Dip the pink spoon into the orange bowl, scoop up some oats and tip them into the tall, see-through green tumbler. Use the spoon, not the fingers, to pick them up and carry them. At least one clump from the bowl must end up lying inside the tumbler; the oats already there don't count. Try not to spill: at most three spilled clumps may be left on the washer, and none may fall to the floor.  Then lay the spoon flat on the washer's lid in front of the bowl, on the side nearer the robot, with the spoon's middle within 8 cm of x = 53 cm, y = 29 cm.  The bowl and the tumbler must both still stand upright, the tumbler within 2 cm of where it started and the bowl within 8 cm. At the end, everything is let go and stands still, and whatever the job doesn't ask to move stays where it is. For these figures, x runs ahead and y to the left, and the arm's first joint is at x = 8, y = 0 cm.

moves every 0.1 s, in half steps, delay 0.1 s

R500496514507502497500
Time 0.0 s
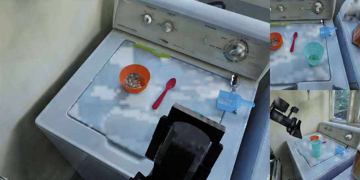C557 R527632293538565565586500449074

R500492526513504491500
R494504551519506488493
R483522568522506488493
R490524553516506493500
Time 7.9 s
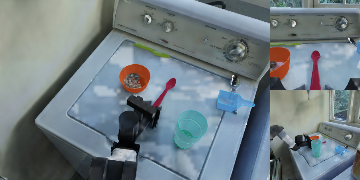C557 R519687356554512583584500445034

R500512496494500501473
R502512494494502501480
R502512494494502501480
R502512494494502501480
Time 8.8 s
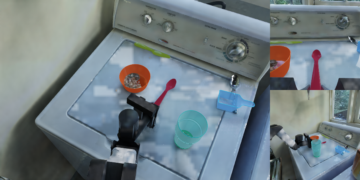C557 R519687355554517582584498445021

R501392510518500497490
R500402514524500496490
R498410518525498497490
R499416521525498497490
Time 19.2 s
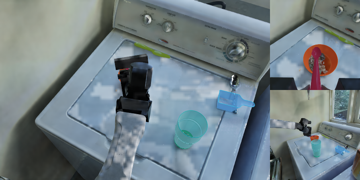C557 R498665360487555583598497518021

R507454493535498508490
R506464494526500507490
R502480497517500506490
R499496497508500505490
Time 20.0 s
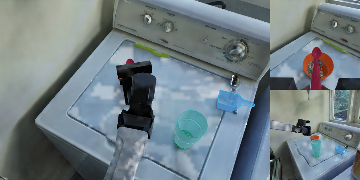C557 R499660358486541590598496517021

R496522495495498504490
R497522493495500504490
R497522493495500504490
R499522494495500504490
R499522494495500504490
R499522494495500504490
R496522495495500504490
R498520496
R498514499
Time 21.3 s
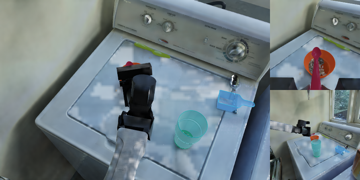C557 R498663357485542589599498517021

hold
hold
hold
hold
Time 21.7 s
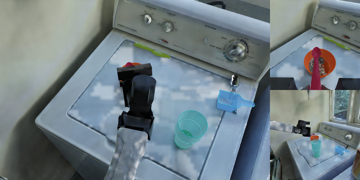C557 R498664357485543589599498517021

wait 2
R503492499498502499490
R501486498497506498490
R498476489489512498490
R493466481482516498490
R490448470477520499490
R483434459472522499490
R480432445468526499490
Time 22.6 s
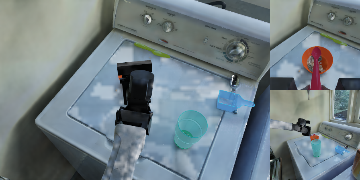C557 R499661356491550586599500510021

R481432433464528496490
R483438430464528496490
R485446429464526496490
R489464443466522498490
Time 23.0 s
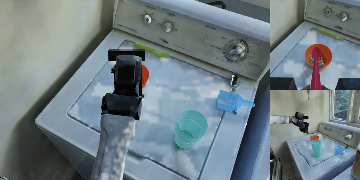C557 R495651352500561579600500500021

R492484457466518498490
R494510475468512499490
R497526482469508500490
R497524482475504498490
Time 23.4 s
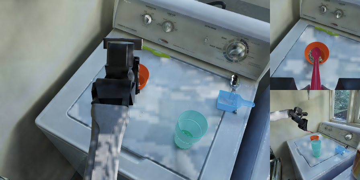C557 R494645350506568573600499493021

R497510486482502498490
R497496493489502498490
R497494493494502498490
R499500487493500500490
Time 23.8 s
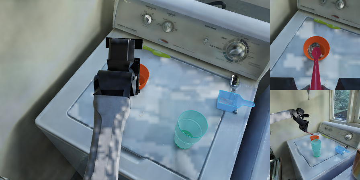C557 R494649350506574567600499492021

R498504485493500500490
R497502486494500498490
R495500490
R495500490
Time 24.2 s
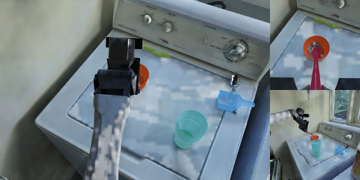C557 R494649350506575566600499492021

R496500491
R495500490
R498498492
R499496494
R499494497
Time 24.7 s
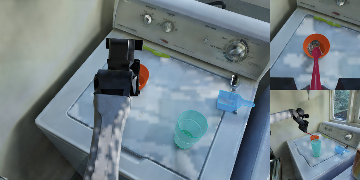C557 R494650348506576565600499492021

R499494502
R499494502
R499494502
R499496502
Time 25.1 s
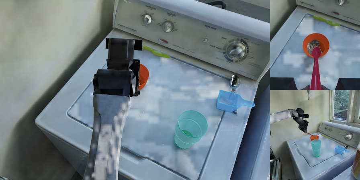C557 R494649348507576564600498492021

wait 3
R500504504499500502490
R499512509
R500528514493502503490
R500544519491502504490
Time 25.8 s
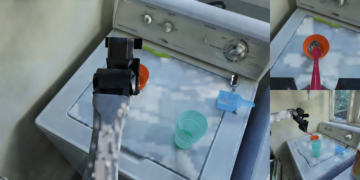C557 R494649349507576565600498492021

R499554523488504504490
R498558518487504506490
R498552518488504504490
R498548518488504504490
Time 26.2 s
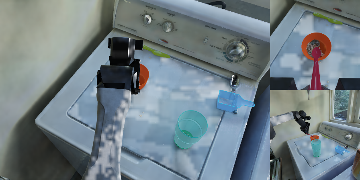C557 R494656353506579561600499491021

R498542518491504504490
R498542515491504504490
R500540507491502504490
R501536506491502504490
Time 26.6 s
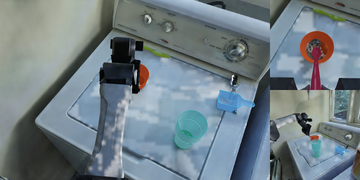C557 R494662356506581558599500490021

R501530503493502503490
R502524504494502501490
R505518518502502501490
R509518534509502501490
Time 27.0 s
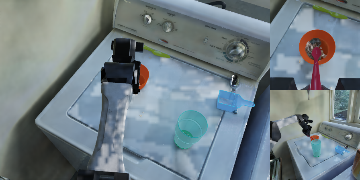C557 R494665357506582557599500490021

R514524549512502500490
R519526559514500500490
R518522558515500498490
R516512550517498496490
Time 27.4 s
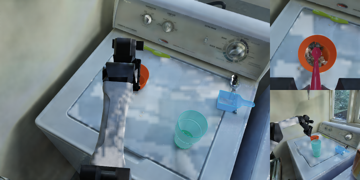C557 R495668363507580560599500490021

R514482535522498495490
R513462525528498494490
R511462512528498494490
R511446509533500493490
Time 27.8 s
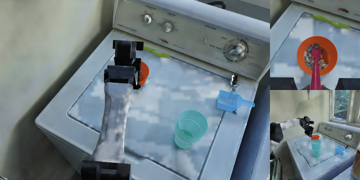C557 R495671367507576565600499490021

R510440511540500492490
R510442514543500492490
R509442513546498491490
R507440511548498492490
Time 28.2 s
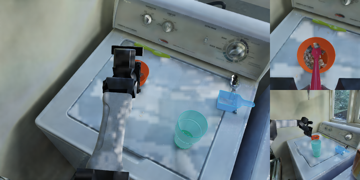C557 R496669365509569572599498490021

R505434503548498492490
R504426498548500492490
R504420493549500493490
R503420492548500492490
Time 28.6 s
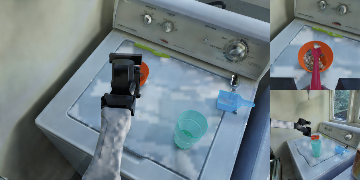C557 R496667363510557582599497490021

R501432491540500492490
R500446493532500494490
R500466496521500497490
R502482497513500499490
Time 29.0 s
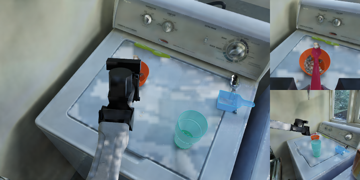C557 R496662361511544589599497489021

R502490497507500500490
R502498494503500499490
R502504494
R500510493500500500490
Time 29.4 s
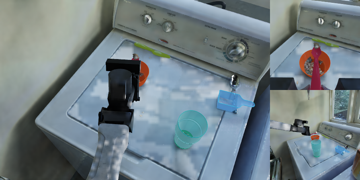C557 R496662361511542590599497489021

R500510493
R502508494
R502508494
R502508494
R502508494
R502508494
R502504494
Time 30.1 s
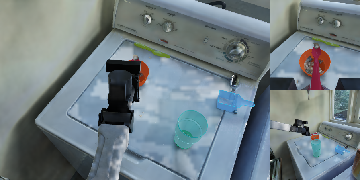C557 R496663361511543590599497489021

R501496498
R502488501
R502486501
R501490498
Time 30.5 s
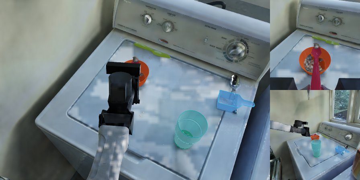C557 R496665361511543589599497489021

R501490498
R499492497
R498494499
hold
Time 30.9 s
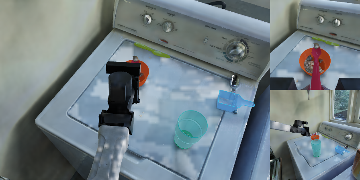C557 R496664361511542590599497489021

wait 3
R500498500503500499490
R500494500507500500490
R499492497514500500490
R500486496521500497490
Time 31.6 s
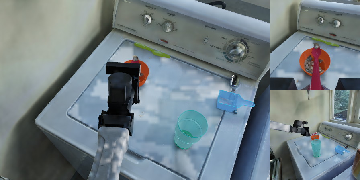C557 R495664360511541590599497489021

R500484493527500495490
R502480494531502496490
R506476487531506496490
R512472481528512497490
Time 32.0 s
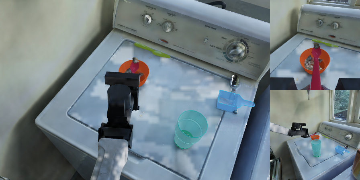C557 R495665357512533594599497489021

R520460465523520498490
R525452452517526499490
R530444441512532500490
R534446434509536501490
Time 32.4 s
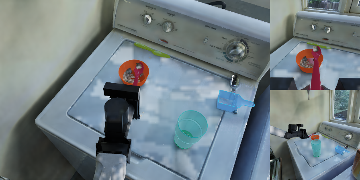C557 R498662350520525595598495480021

R528468449503530502490
R528488440498530503490
R530502434492530505490
R523512441490526505490
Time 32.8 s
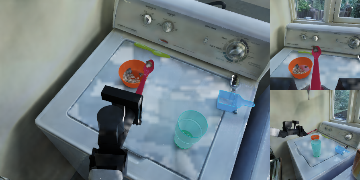C557 R502651341534517592594497466021

R525500438491528504490
R527496432493530503490
R524506439491524504490
R527504434492528505490
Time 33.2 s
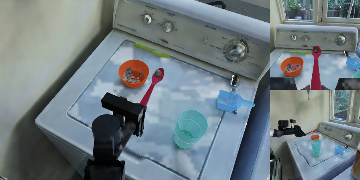C557 R506647331545517588589497455021

R529502431492530505490
R524512439491526504490
R524510432492528502490
R526512429492530502490
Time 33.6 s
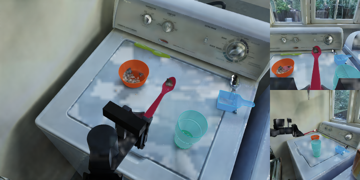C557 R509643322555516582583499444021

R522518438491524504490
R523520441491524504490
R522524446491524504490
R521532447490524505490
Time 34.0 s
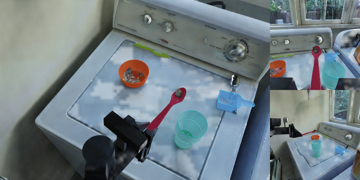C557 R512641312564515575576499435021

R517532459490520505490
R512530465490516505490
R512532470491514504490
R510532473491512504490
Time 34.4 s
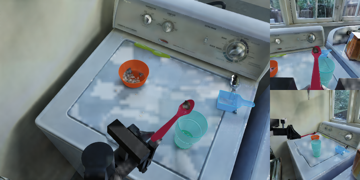C557 R515642306570517569570500429021

R510530476491512504490
R509526478491510504490
R507524481492508502490
R506526483492508502490
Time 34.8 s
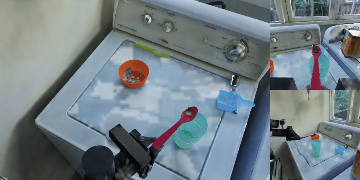C557 R516643303573518566567499426021

R505528484490506501490
R506526487490506501490
R504522490490504501490
R502518494492504502490
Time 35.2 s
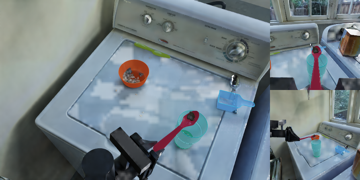C557 R516645301574519565566498425021

R502518497492504502490
R502516497492502502490
R502514497494502501490
R501512498
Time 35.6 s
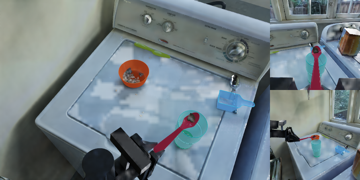C557 R516645301574520564565497424021

R500510500
R500508500
R502508501
R501506503
